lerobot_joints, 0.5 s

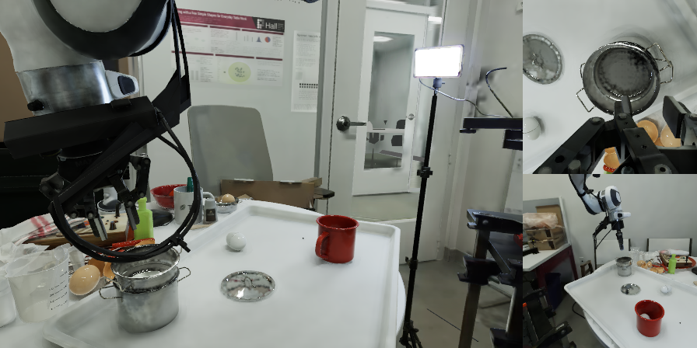R joints 10 56 12 -72 -26 118 71, 697 175 162, -5 -23 -97, 63 75 -21, 36. Camera 345 485 323, 38 -90 -20, -92 -39 1
{"j1.pos": 9.7, "j2.pos": 55.8, "j3.pos": 11.6, "j4.pos": -72.0, "j5.pos": -26.5, "j6.pos": 117.7, "j7.pos": 71.2, "grip.pos": 41}

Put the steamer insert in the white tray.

{"j1.pos": 11.5, "j2.pos": 63.9, "j3.pos": 11.3, "j4.pos": -60.2, "j5.pos": -24.9, "j6.pos": 113.0, "j7.pos": 71.6, "grip.pos": 41}
